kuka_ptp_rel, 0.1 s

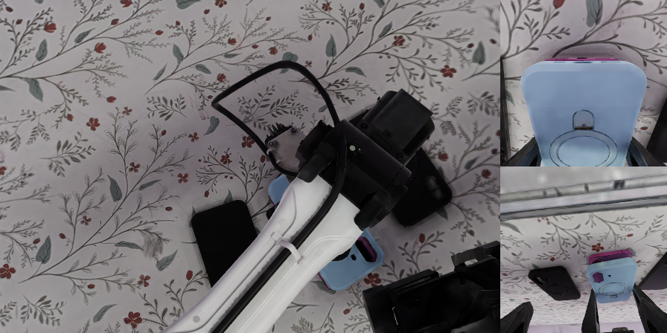R joints 83 99 73 -63 21 -92, 95 -98 97, 37 -2 -93, 8 100 1, 95. L joints -65 145 132 -75 1 -73, 202 -51 36, 2 -3 -100, 13 -99 3, 75. Camera 126 83 746, 23 -11 -97, -42 -91 1

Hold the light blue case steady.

R: GRIP(94.8)
L: PTP_REL {A1 0.01, A2 -0.08, A3 -0.20, A4 0.13, A5 0.00, A6 0.00}
L: GRIP(34.6)
